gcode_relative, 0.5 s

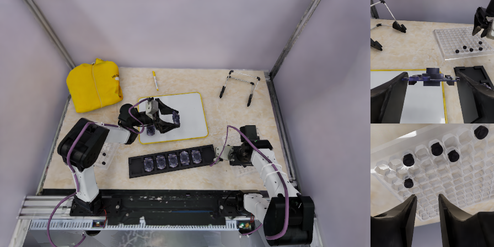R 199 -330 59, 18 3 -98, 98 -2 17, 30. L 342 -23 166, 10 -99 10, -99 -10 2, 64. Camera -82 -48 931, 46 -2 -89, 0 -100 2

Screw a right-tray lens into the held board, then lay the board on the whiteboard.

T1 G91 G1 X-0.2 Y0.0 Z-0.2 A-0.1 B0.0 C0.3 S30.3
T2 G91 G1 X0.0 Y0.0 Z0.0 A0.0 B0.0 C0.0 S23.6
